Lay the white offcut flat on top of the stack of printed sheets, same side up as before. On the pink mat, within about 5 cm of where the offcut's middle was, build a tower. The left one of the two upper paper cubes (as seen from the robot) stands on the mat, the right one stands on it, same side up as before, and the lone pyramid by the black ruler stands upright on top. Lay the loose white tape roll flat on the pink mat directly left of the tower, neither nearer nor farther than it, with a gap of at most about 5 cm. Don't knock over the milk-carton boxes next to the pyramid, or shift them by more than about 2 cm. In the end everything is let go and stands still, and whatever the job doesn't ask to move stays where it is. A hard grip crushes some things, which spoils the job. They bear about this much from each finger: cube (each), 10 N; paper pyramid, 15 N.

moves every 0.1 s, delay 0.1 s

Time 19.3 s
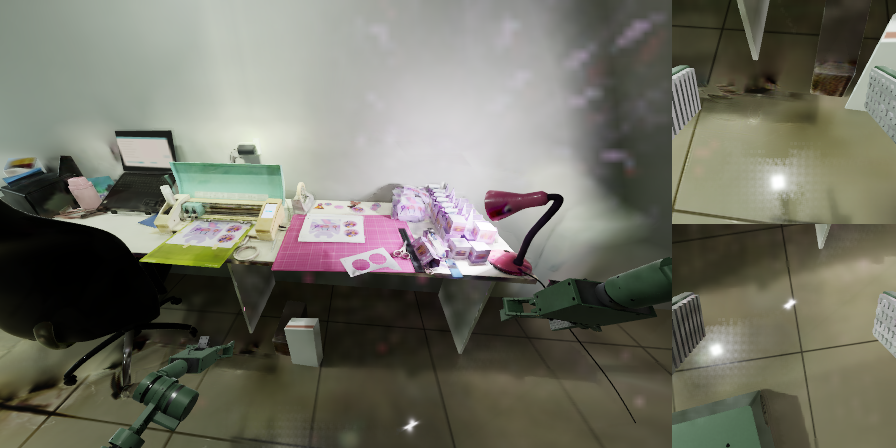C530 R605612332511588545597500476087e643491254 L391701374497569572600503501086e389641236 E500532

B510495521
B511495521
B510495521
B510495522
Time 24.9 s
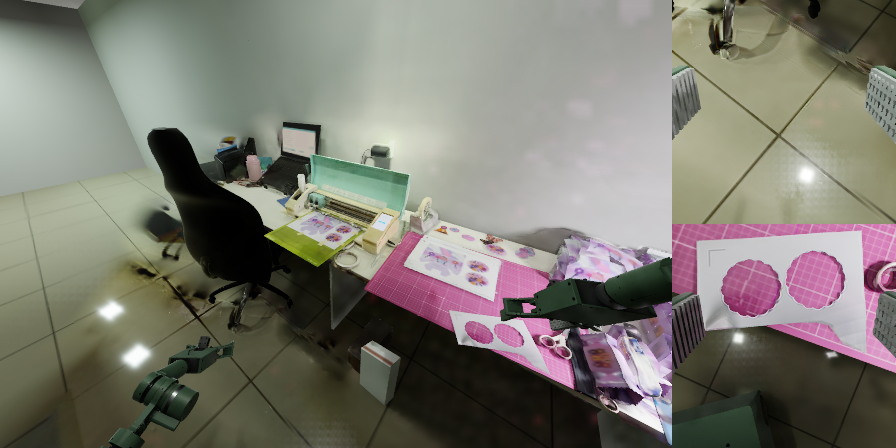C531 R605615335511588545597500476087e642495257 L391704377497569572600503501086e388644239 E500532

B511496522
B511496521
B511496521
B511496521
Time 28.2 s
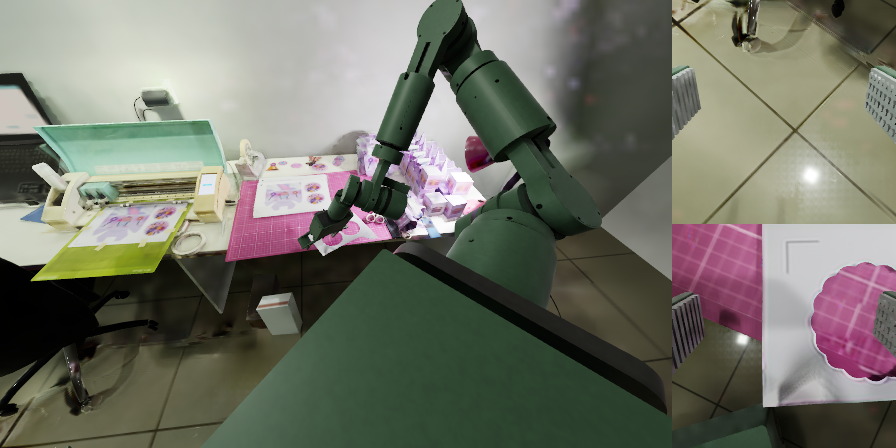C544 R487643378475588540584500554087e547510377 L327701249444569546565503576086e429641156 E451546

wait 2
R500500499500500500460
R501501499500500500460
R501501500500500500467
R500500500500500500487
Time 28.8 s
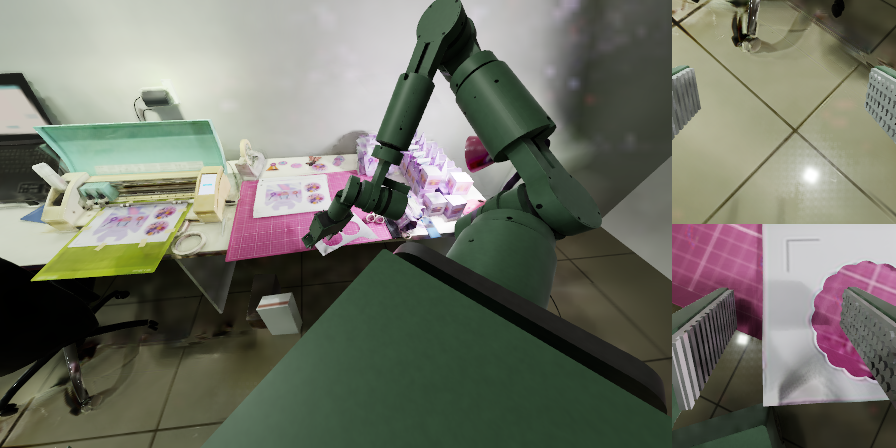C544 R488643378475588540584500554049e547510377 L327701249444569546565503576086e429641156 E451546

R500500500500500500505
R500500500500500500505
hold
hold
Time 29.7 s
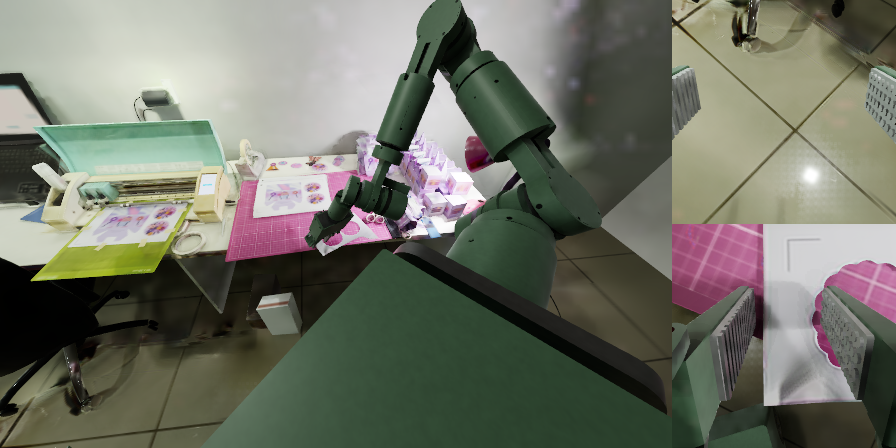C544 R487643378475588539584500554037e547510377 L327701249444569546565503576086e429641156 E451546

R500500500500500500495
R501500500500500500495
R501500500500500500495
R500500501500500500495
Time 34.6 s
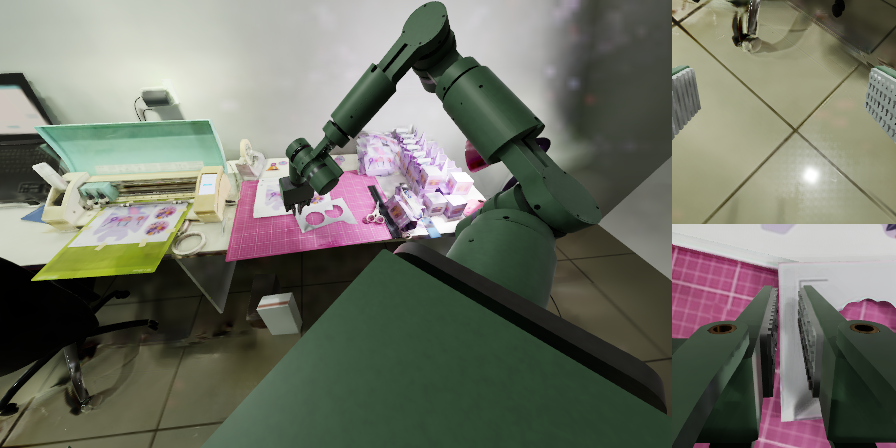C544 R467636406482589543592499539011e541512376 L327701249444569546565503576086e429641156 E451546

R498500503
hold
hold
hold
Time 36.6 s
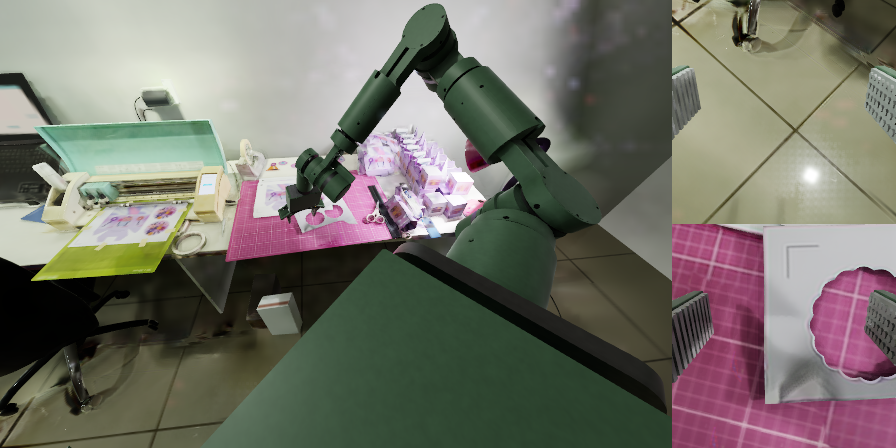C544 R471640404482588543592500540082e541513377 L327701249444569546565503576086e429641156 E451546

R500503500
R500502500
R500502500
R500502500
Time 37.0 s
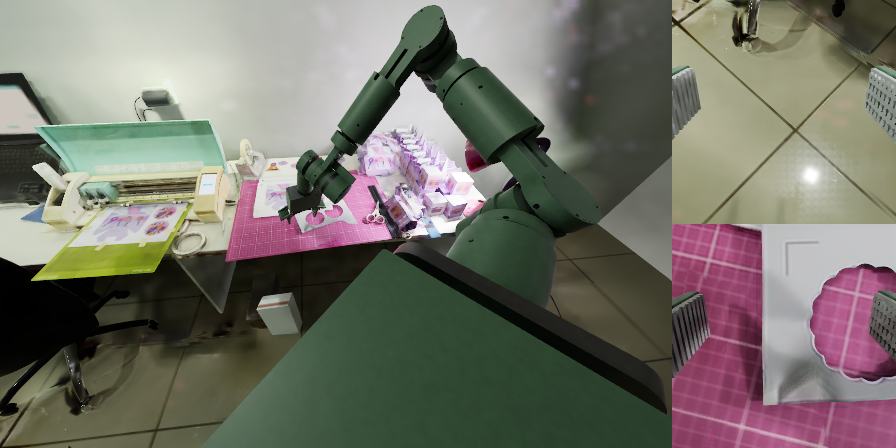C544 R471641404481588543592500540083e541513377 L327701249444569546565503576086e429641156 E451546

R500503500
R500503500
R500502500
hold
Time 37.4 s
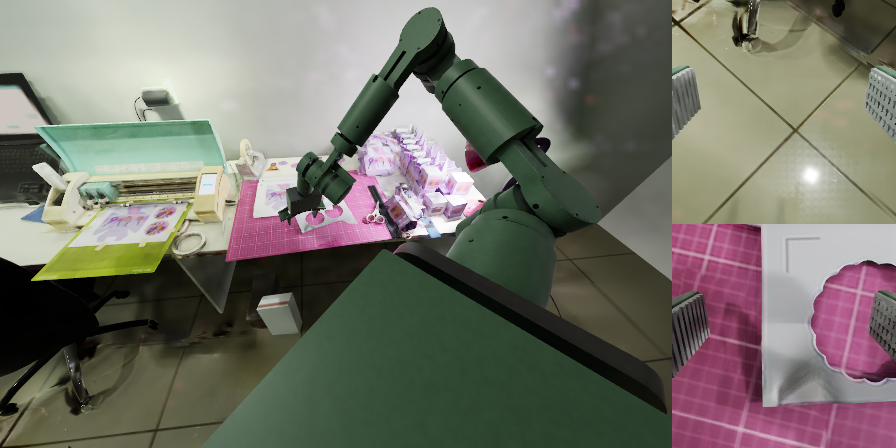C544 R471642404482588543592500540083e541514377 L327701249444569546565503576086e429641156 E451546

hold
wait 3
R500501500500500500461
R500501500500500500461
R501500500500500500469
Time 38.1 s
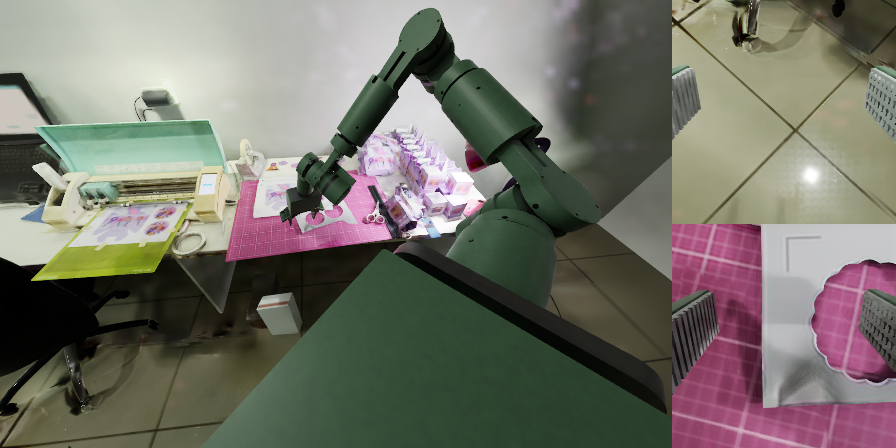C544 R471643404482588543592500540056e540514377 L327701249444569546565503576086e429641156 E451546

R500500500500500500489
R500500500500500500507
R500500500500500500505
hold
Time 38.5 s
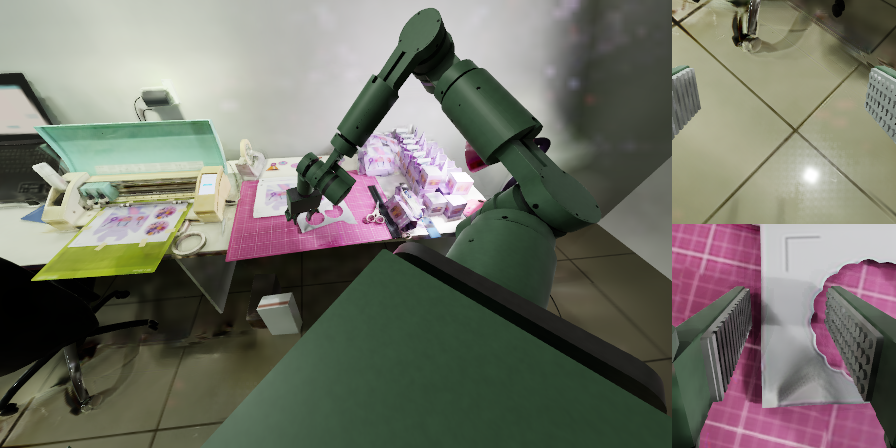C544 R471643404482588543592500540042e540514377 L327701249444569546565503576086e429641156 E451546

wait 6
R500500500500500500495
R500500500500500500495
R500500500500500500495
R500500500500500500495
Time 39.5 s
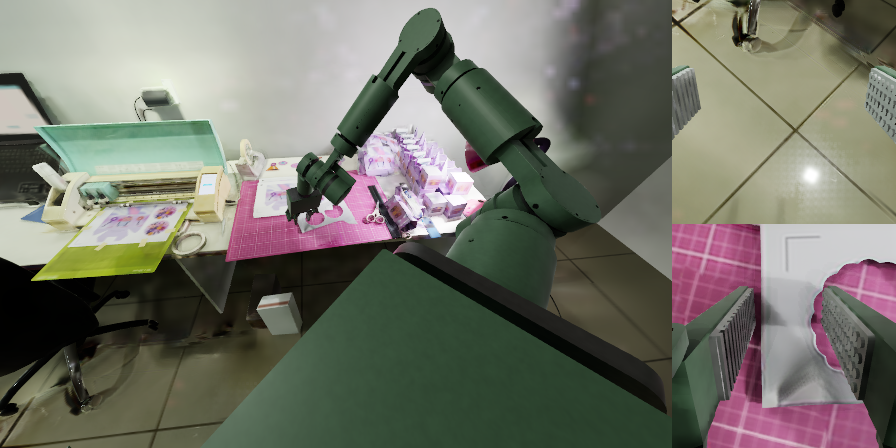C544 R471643404482588543592500540038e540514377 L327701249444569546565503576086e429641156 E451546

R500500500500500500495
R500500500500500500495
R500500500500500500495
R500500500500500500495
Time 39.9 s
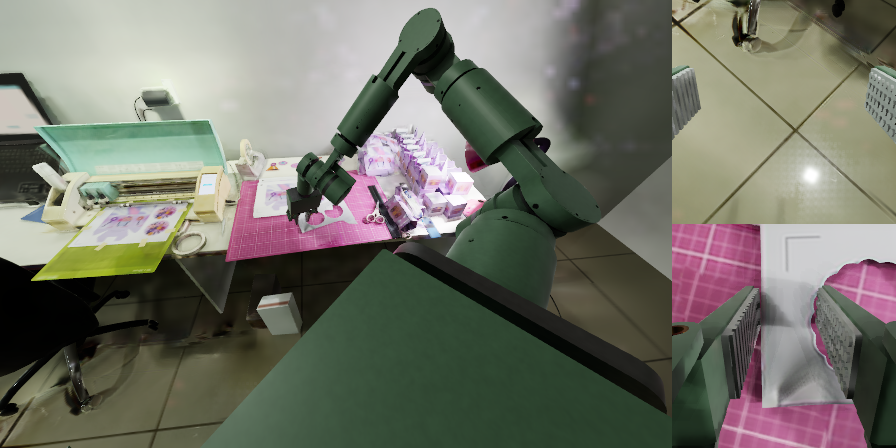C544 R471643404482588543592500540031e540514377 L327701249444569546565503576086e429641156 E451546

R500500500500500500495
R500500500500500500495
R500500500500500500495
R500500500500500500495
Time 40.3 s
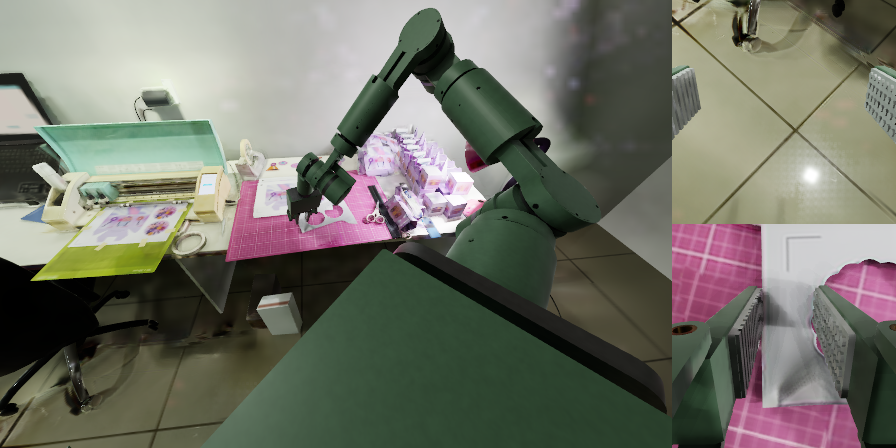C544 R471643404482588543592500540028e540514377 L327701249444569546565503576086e429641156 E451546

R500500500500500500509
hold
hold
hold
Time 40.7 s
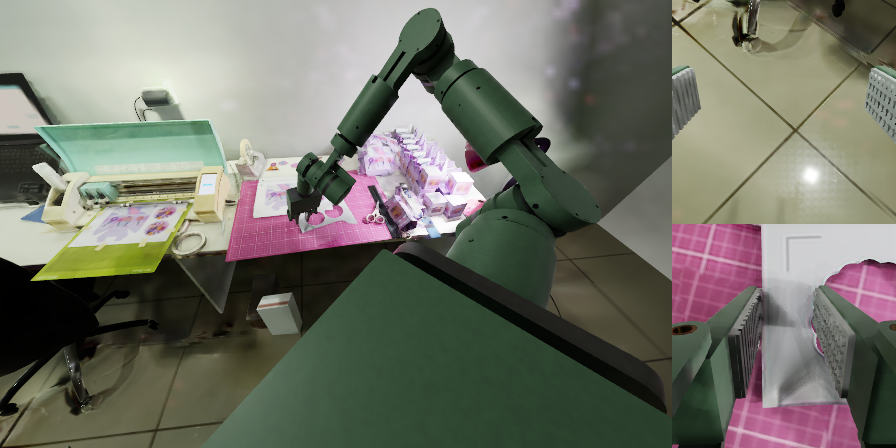C544 R471643404482588543592500540028e541514377 L327701249444569546565503576086e429641156 E451546

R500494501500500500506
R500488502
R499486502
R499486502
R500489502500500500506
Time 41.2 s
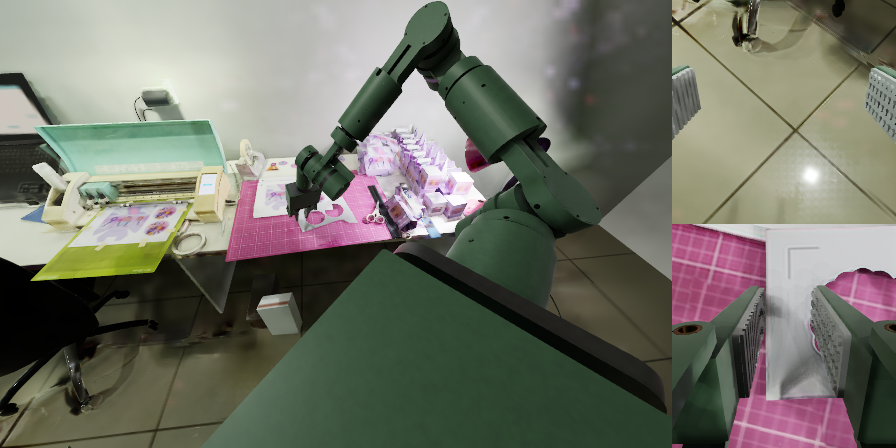C544 R471638404482588543592500540024e542512376 L327701249444569546565503576086e429641156 E451546

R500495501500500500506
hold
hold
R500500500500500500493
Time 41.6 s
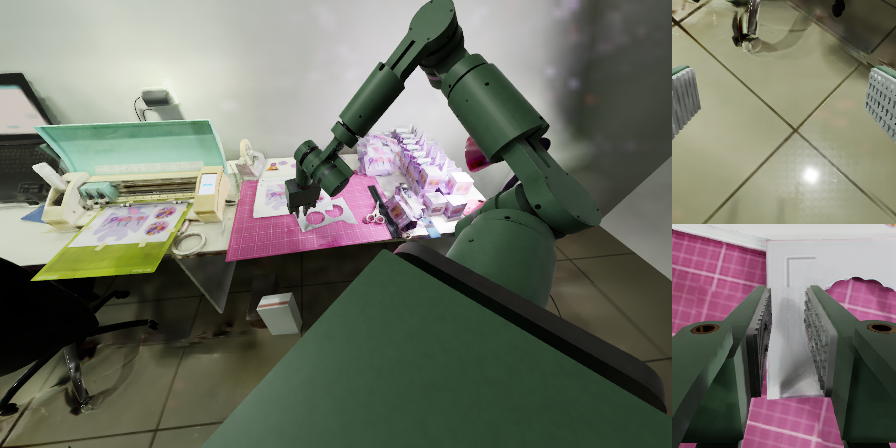C544 R471636405482589543592500539019e544511376 L327701249444569546565503576086e429641156 E451546

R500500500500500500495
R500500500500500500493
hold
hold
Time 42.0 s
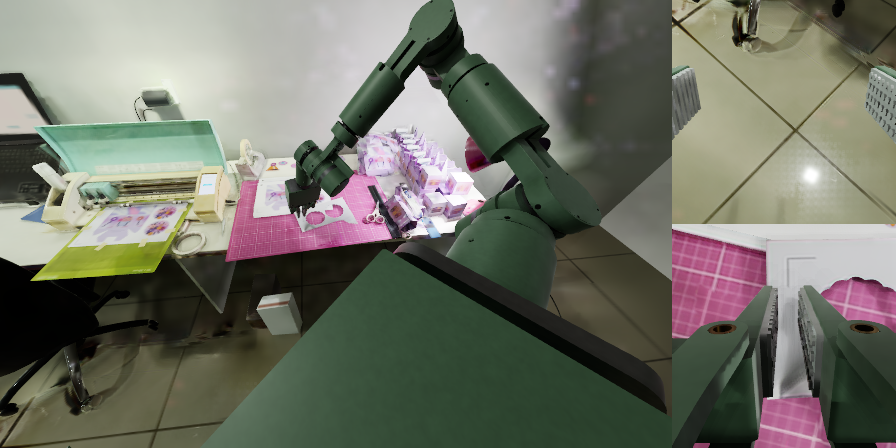C544 R471636405482589543592500539011e544511376 L327701249444569546565503576086e429641156 E451546

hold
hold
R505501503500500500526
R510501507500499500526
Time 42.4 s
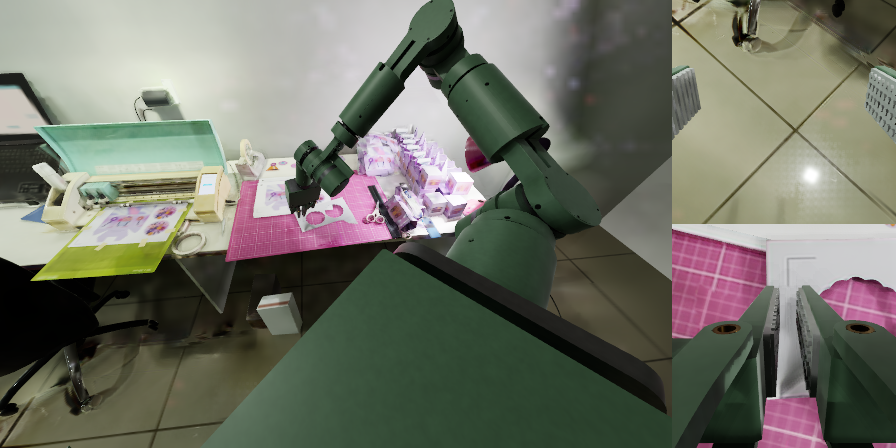C544 R471636405482588543592500540015e545511376 L327701249444569546565503576086e429641156 E451546

R511501509500499500519
R511501508
R512501508500499500500
R512501508
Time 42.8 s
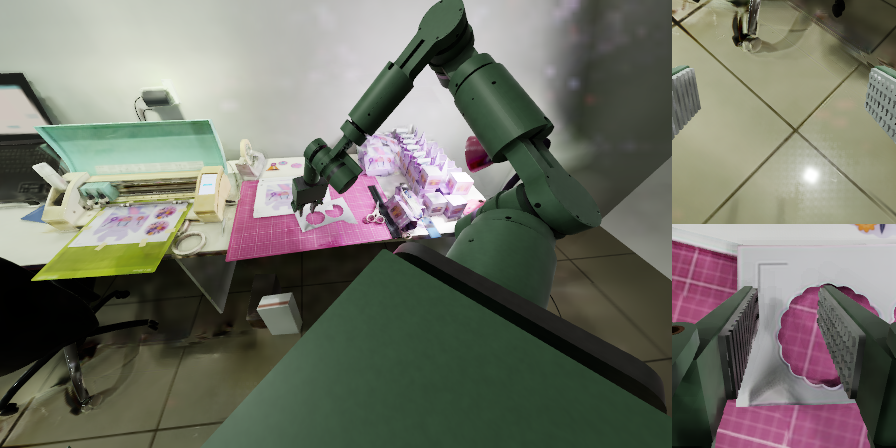C544 R476637409481588543591500541033e549511378 L327701249444569546565503576086e429641156 E451546

R508501506
R508501506500499500527
R510501508500498500527
R511501508500499500520
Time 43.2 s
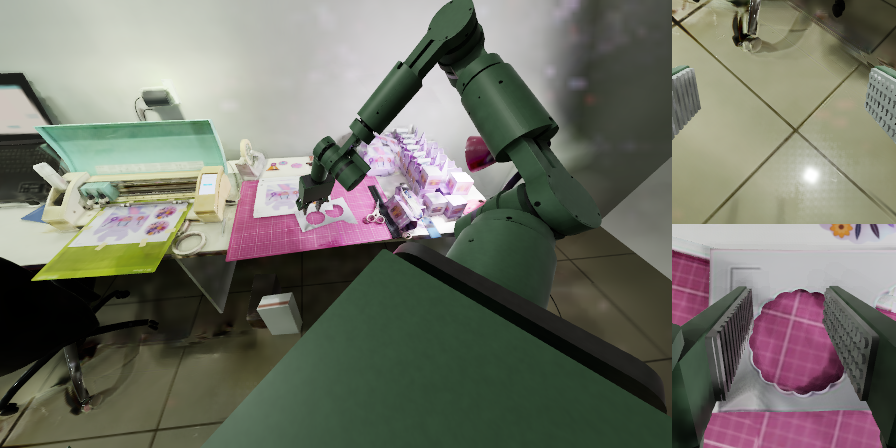C544 R480637412480588542590500543056e554511380 L327701249444569546565503576086e429641156 E451546

R509501507500499500505
R508501506
R508501505
R507501504
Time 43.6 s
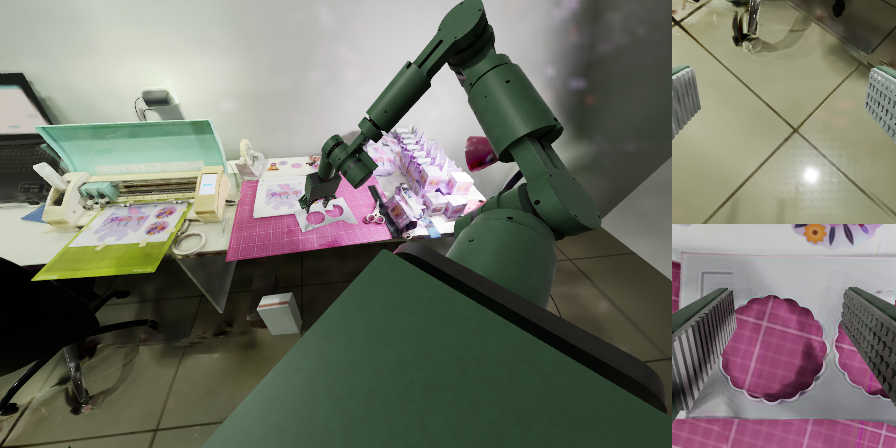C544 R484638415480588542590500544059e558511381 L327701249444569546565503576086e429641156 E451546

R506501504
R505500504500499500500
R504500503
R503502502500500500509
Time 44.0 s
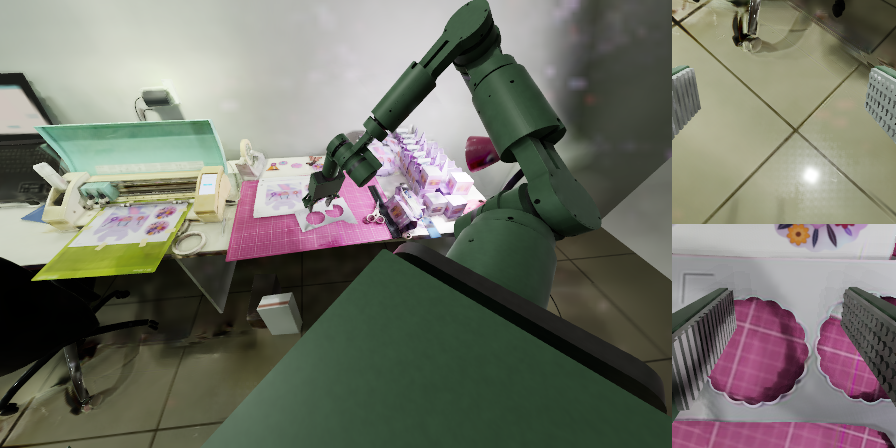C544 R486638416480588542590500544059e561511381 L327701249444569546565503576086e429641156 E451546

R503503502500500500509
R503504502500500500507
R502504502
R502503501
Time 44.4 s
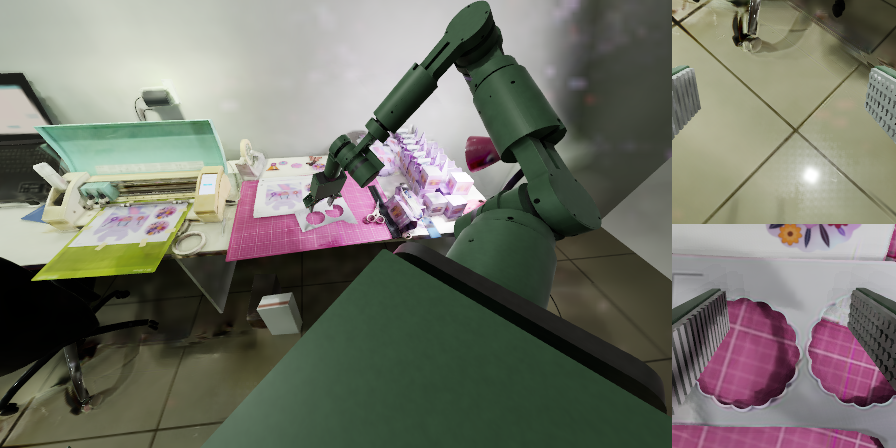C544 R487639417479588542589500545066e561512382 L327701249444569546565503576086e429641156 E451546

R502502501
R502502501
R502503501
R502503501
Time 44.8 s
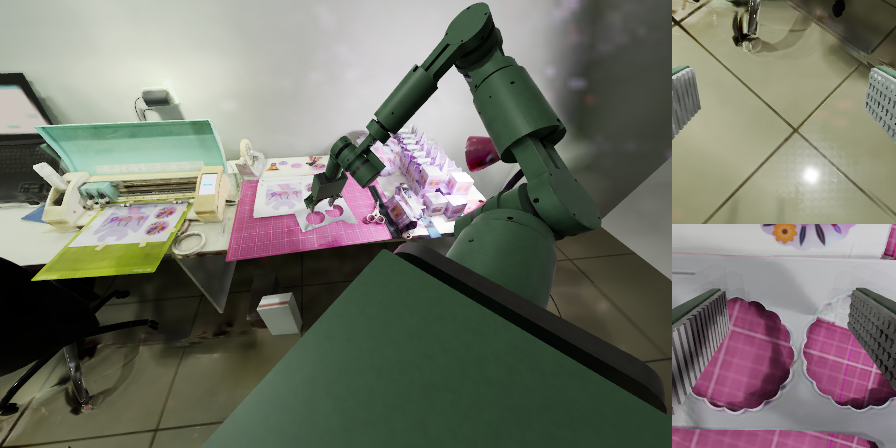C544 R488640417479588542589500545066e562513382 L327701249444569546565503576086e429641156 E451546

R501502501
R500502500
R500502500
R501502500
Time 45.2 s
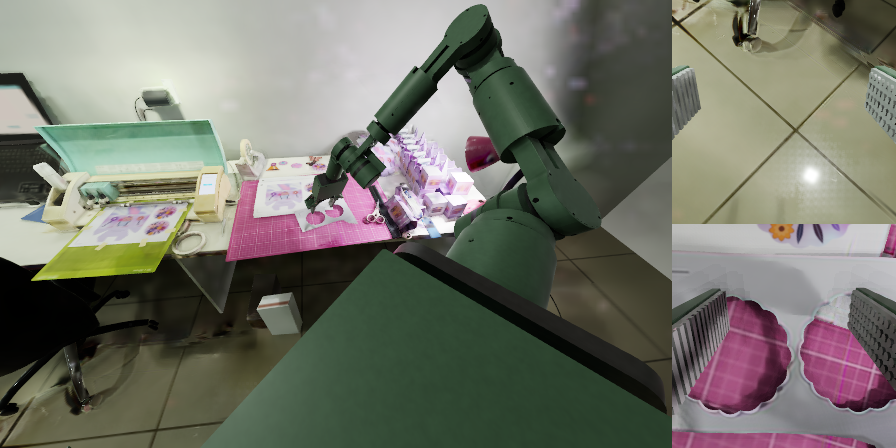C544 R488641418479588542589500545066e562513383 L327701249444569546565503576086e429641156 E451546

R501503500
R500503500
R500503500
R500503500
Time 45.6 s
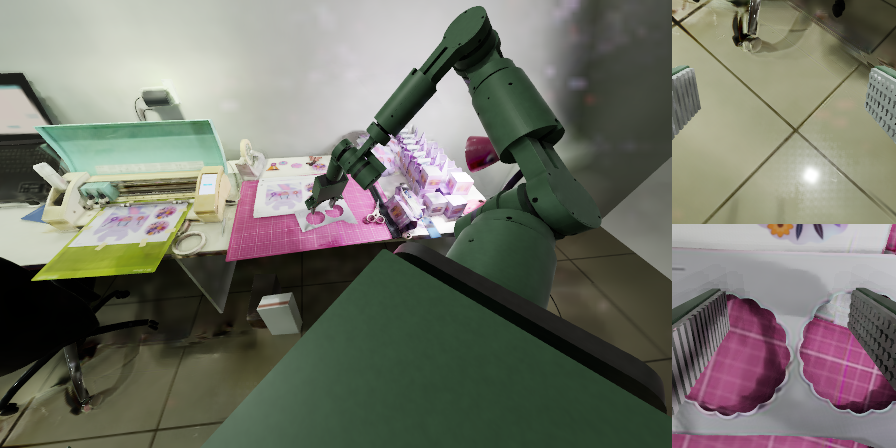C544 R488642418479588542589500545066e562514383 L327701249444569546565503576086e429641156 E451546

R500502499
hold
hold
hold
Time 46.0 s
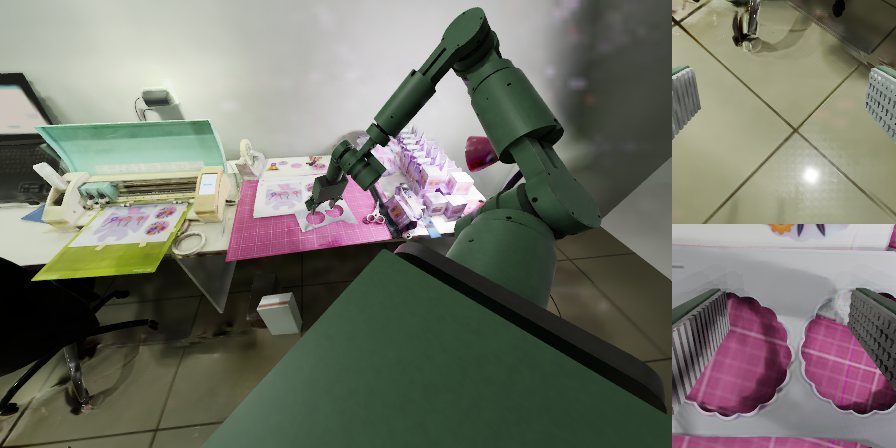C544 R488642418479588542590500545066e561514383 L327701249444569546565503576086e429641156 E451546

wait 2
R499501502
R497501504
R496501505
R496500504
R494500506
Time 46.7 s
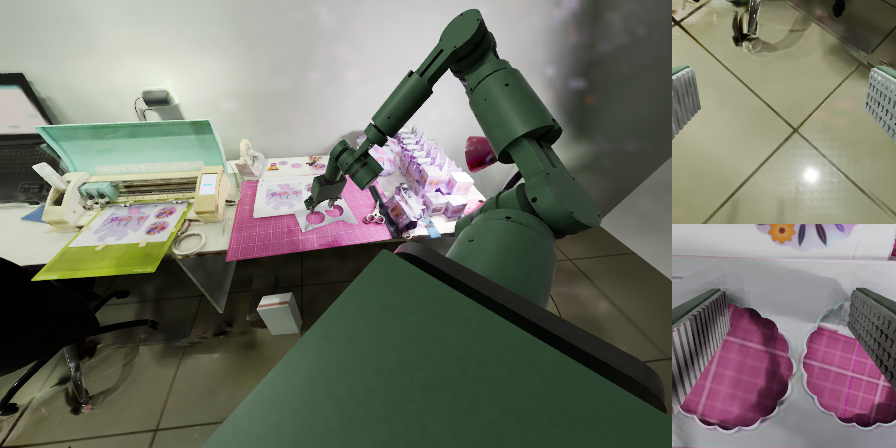C544 R487643419480588542590500544066e560514383 L327701249444569546565503576086e429641156 E451546

R491500509500501500500
R491500510
R492500509500501500500
R495500505
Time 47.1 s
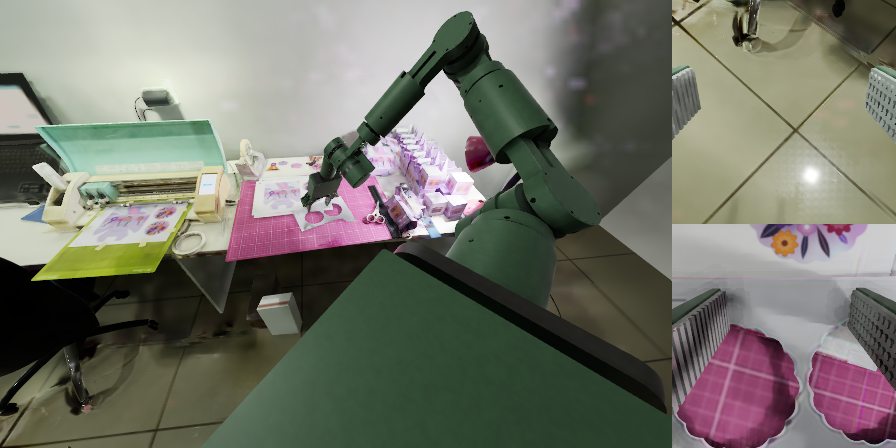C544 R483643423480588542590500543066e557515383 L327701249444569546565503576086e429641156 E451546

R495500505500501500500
R494500507
R494500506
R495500505500501500500
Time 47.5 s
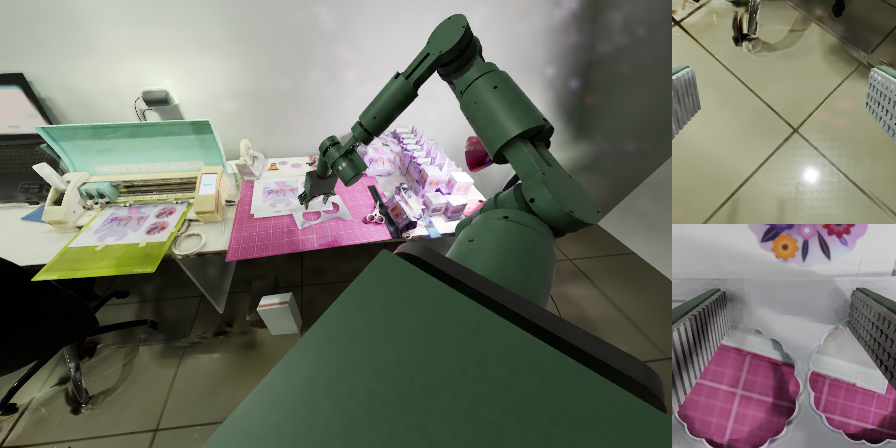C544 R481643426481588543591500542066e555516383 L327701249444569546565503576086e429641156 E451546

R495500505
R495500505500501500500
R496501504
R497501503
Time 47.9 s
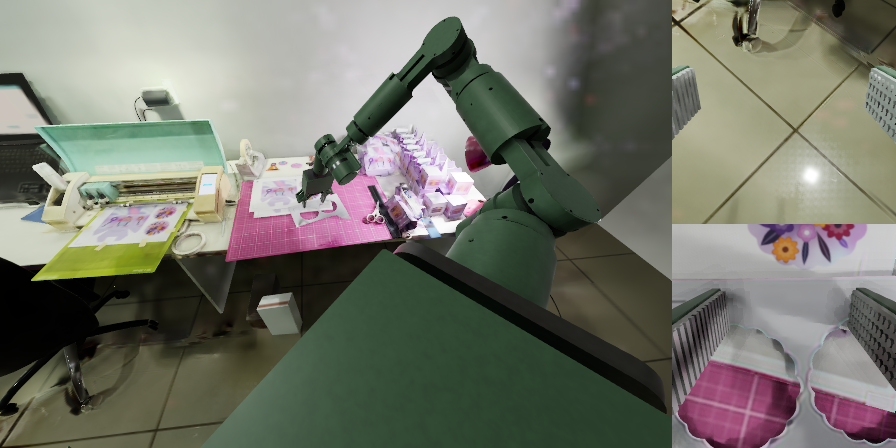C544 R479643428481588543592500540066e552517383 L327701249444569546565503576086e429641156 E451546

R497500503500501500500
R497500504
R497500503
R498500502
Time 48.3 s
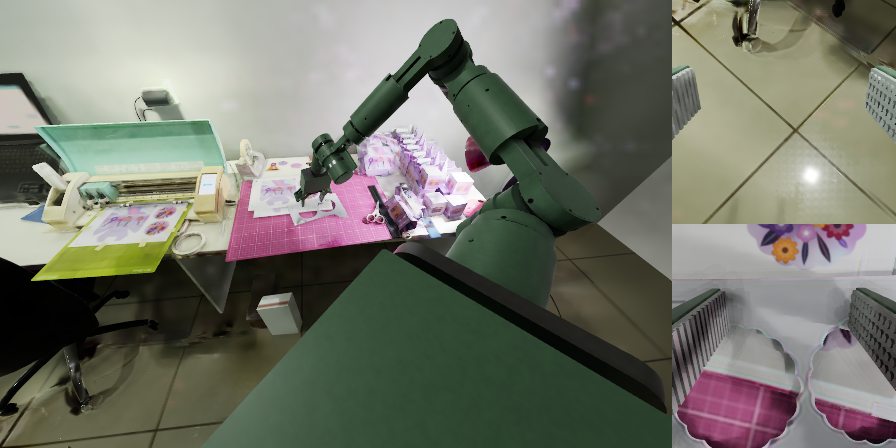C544 R478643429482588543592500539066e551517384 L327701249444569546565503576086e429641156 E451546

R498500502
R498500502
R498500502500501499500
R498500502
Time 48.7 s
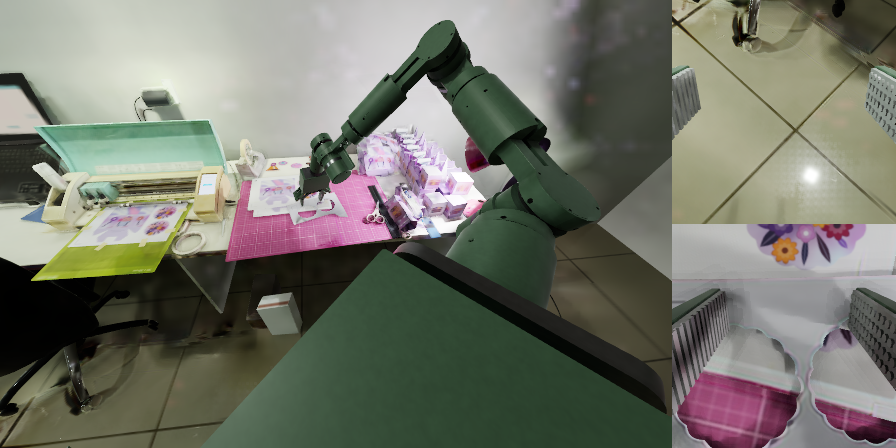C544 R477643430482588543592500538066e550518384 L327701249444569546565503576086e429641156 E451546

R498500501
R499500501
R499501502
R498501502
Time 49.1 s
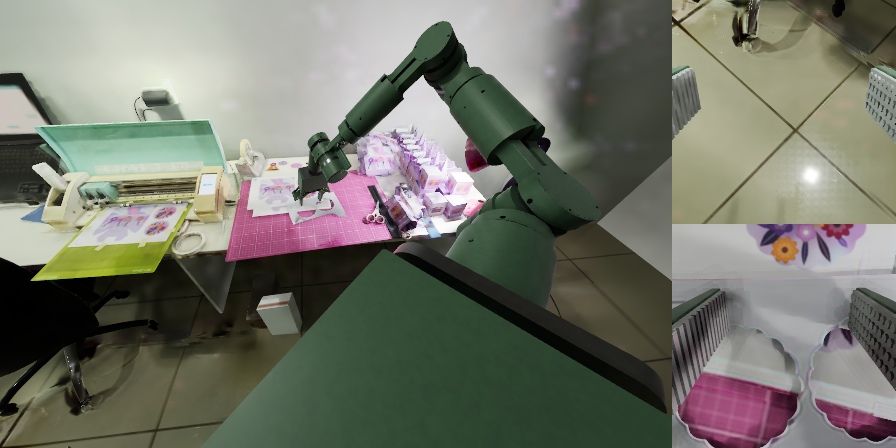C544 R476643431483588543593500538066e549518383 L327701249444569546565503576086e429641156 E451546

R498500502
hold
R499500501500501500500
R498500502
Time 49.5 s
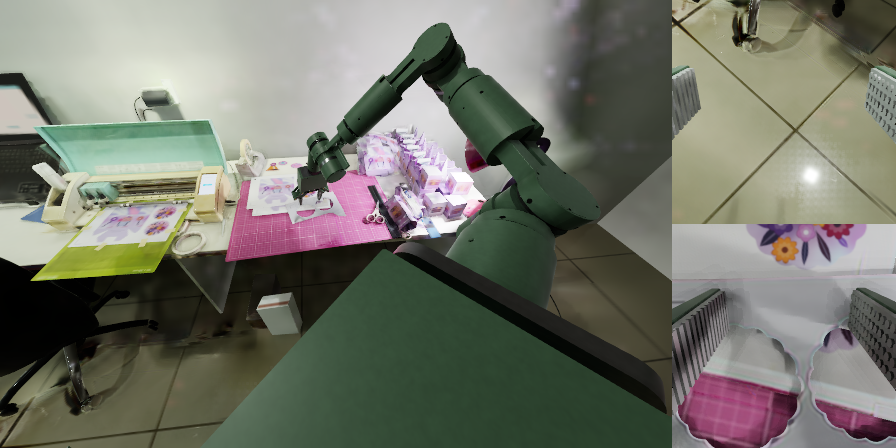C544 R475643432483588543593500538066e549519384 L327701249444569546565503576086e429641156 E451546

R498500502
hold
hold
hold
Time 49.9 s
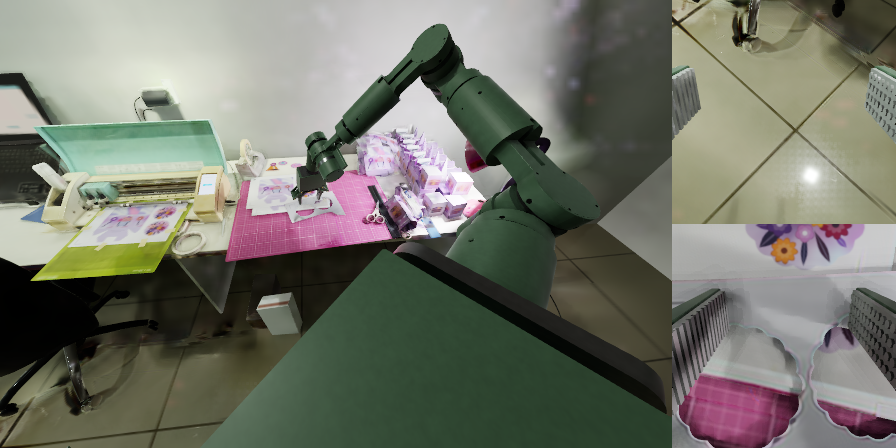C544 R475643432483588543593500537066e548519384 L327701249444569546565503576086e429641156 E451546

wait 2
R496498503
R492495506
R490493507
R490493508
R490494507
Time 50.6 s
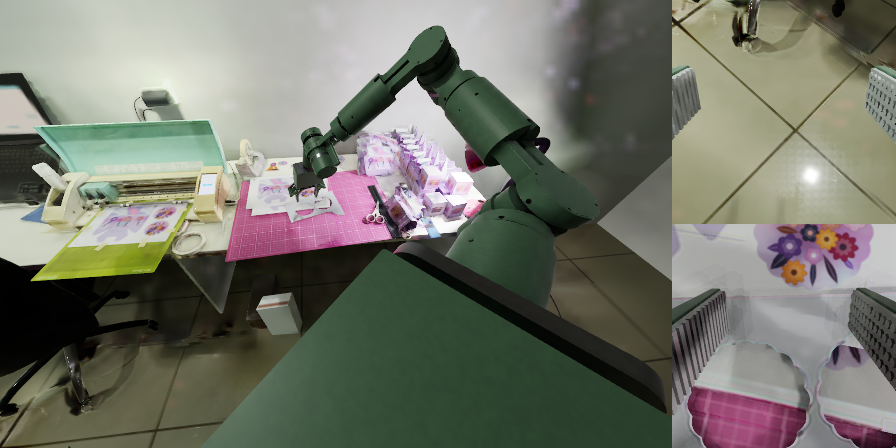C544 R471640435483589543593500537066e546520384 L327701249444569546565503576086e429641156 E451546

R490497507
R489500508
R489501508
R489500508
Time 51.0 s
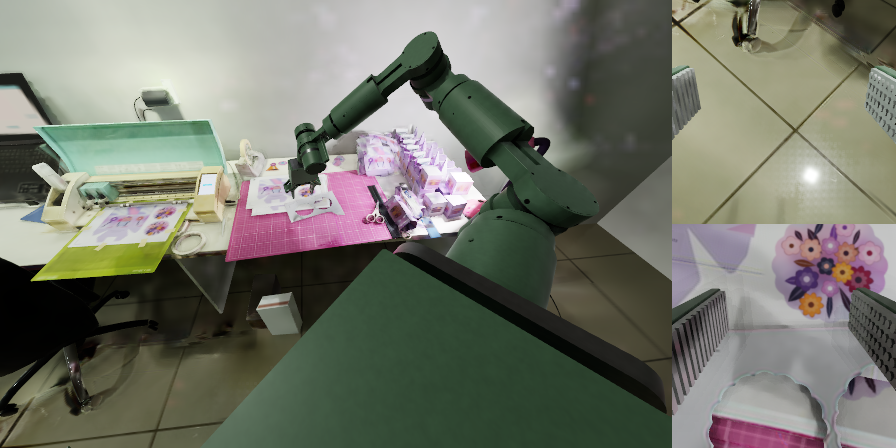C544 R467639438483588543593500537066e543522384 L327701249444569546565503576086e429641156 E451546

R489500509
R489501509
R491501507
R491500507
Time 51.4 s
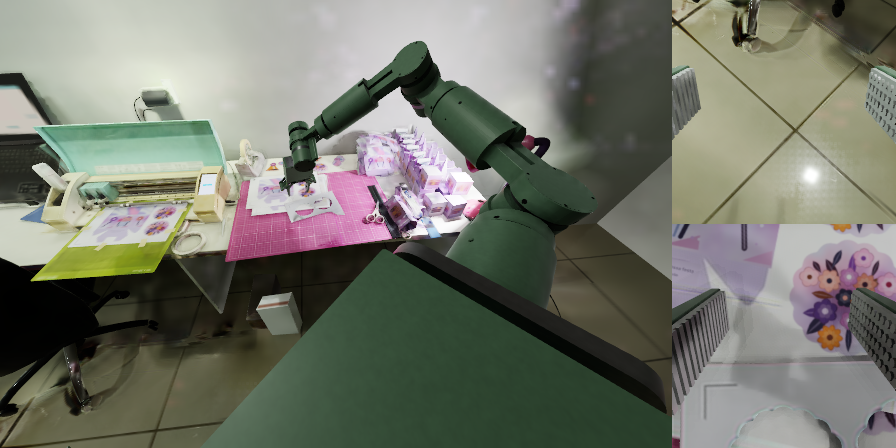C544 R462640442483588543593500537066e539526384 L327701249444569546565503576086e429641156 E451546

R489500508
R489501508
R489501508
R489500508
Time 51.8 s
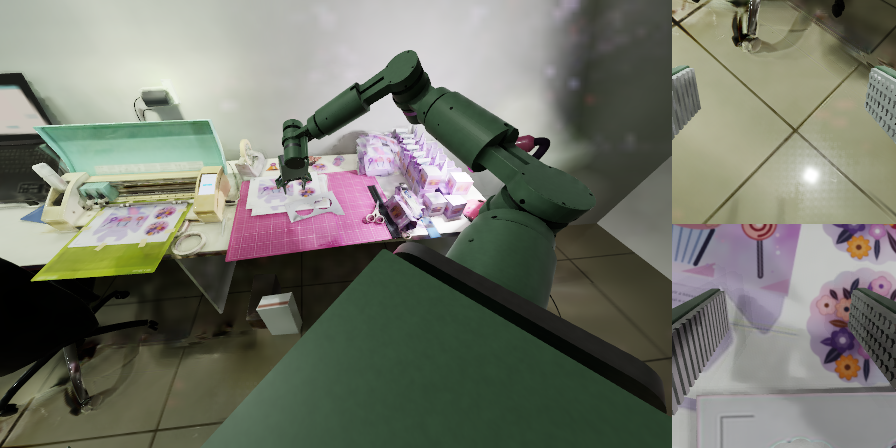C544 R458640446483588543593500537066e536529384 L327701249444569546565503576086e429641156 E451546

R489500508
R490501507
R491503507
R491504507
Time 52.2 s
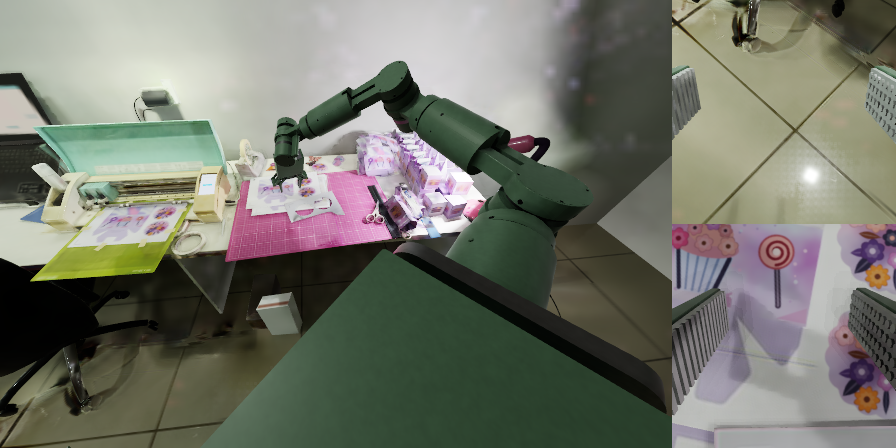C544 R454640449483588543593500537066e532533384 L327701249444569546565503576086e429641156 E451546

R492504506
R492503505
R495502503
R498504501
